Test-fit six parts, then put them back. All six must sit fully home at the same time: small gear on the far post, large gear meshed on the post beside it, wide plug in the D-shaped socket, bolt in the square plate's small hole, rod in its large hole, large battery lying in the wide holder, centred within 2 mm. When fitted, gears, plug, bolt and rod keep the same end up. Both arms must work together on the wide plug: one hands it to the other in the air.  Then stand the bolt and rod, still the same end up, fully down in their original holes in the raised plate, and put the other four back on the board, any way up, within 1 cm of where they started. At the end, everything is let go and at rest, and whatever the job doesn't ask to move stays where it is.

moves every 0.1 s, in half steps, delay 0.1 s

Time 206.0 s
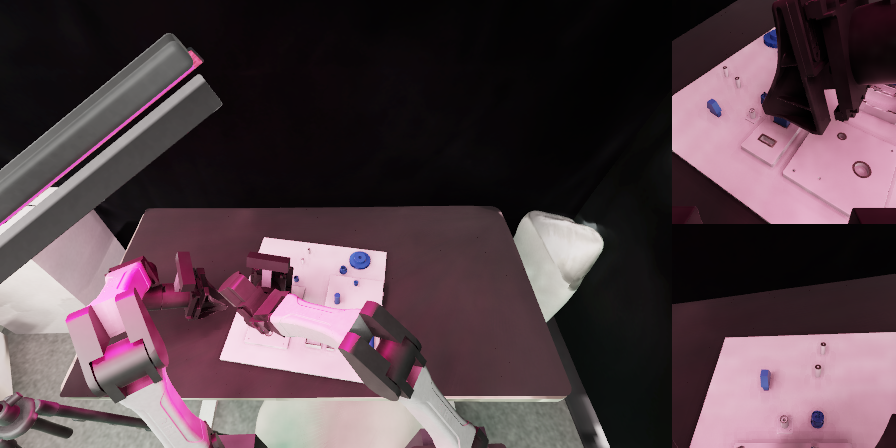C550 R459704374507541591599508488048 L427703358583546532537499407028

R506534505499506490500
R506534505499506490500
R506530505499504490500
R506530505499504490500
R506528505499504492500
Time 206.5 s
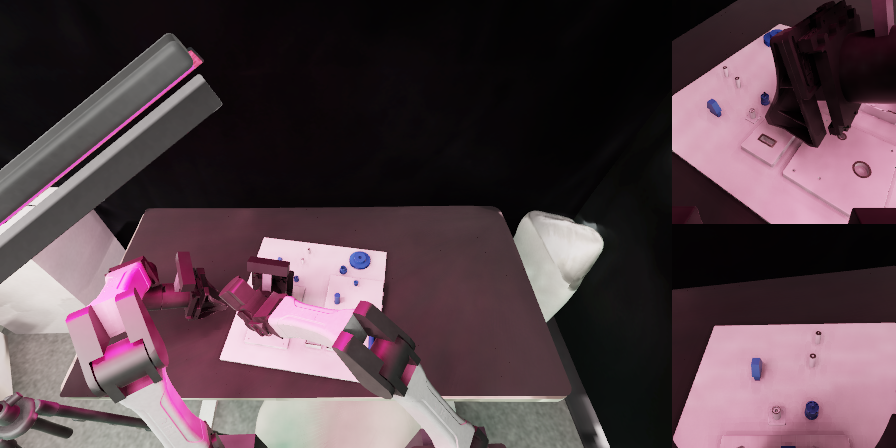C550 R460709374510542590599505487048 L427703358583546532537499407028

R506528505499504492500
R504526502499504492500
R504528502499504492500
R506528503499504492500
R506524505499504492500
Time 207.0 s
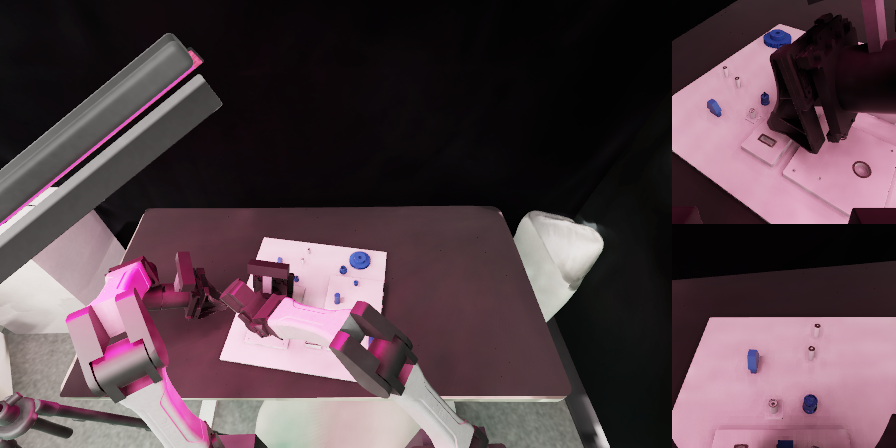C550 R460712373511543590599503487048 L427703358583546532537499407028

R504520504499504492500
R504516504501504494500
R502512504501504494500
R504510504501504494500
R503510506501504494500
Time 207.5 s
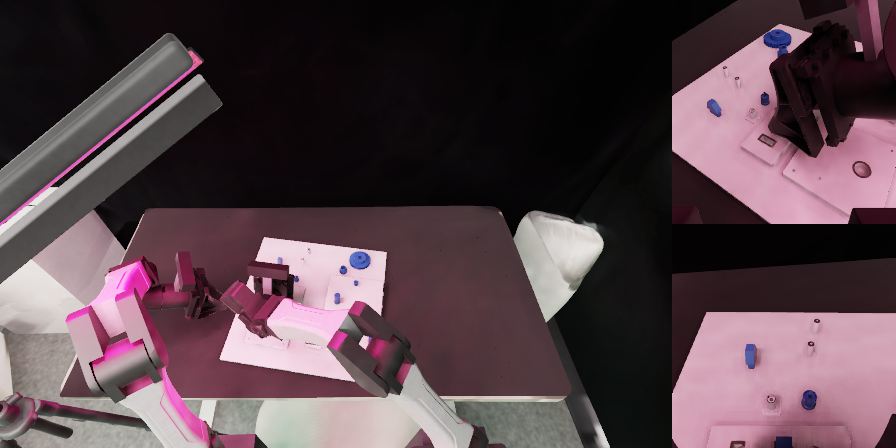C550 R460713374512543589599501487048 L427703358583546532537499407028

R504510504
R504508502
hold
hold
R498496502
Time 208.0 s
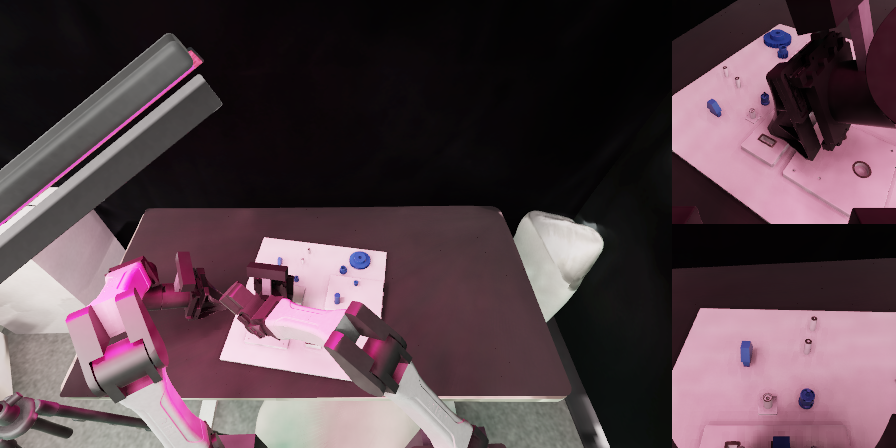C550 R461715374514543589599499485048 L427703358583546532537499407028

hold
hold
hold
hold
R500500500500498502460
R500500500500498502460
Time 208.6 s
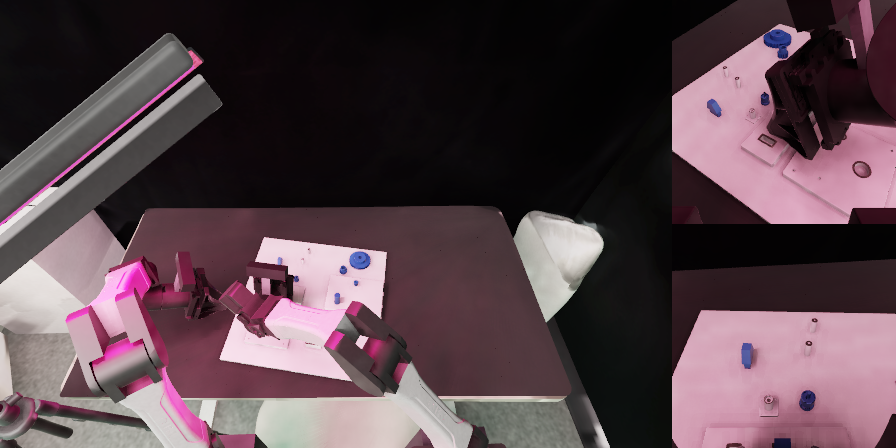C550 R461714374514543589599499485033 L427703358583546532537499407028

R500500498500498502467
R498500500500498502489
R496500500500498502490
R496500500500498502491
R496500500500498502491
hold
